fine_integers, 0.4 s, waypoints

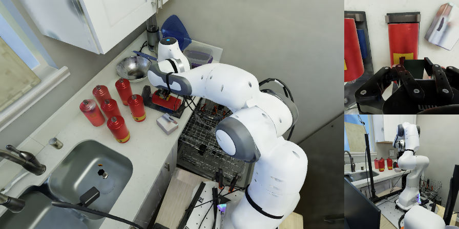R 563 -361 142, 5 -1 -100, 0 100 -1, 45. Camera 249 197 878, 25 -50 -83, -89 -45 0
56267,-36065,14173,35,30880,-208,4523

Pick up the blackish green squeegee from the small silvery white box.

57613,-37851,12573,-258,30931,70,2995
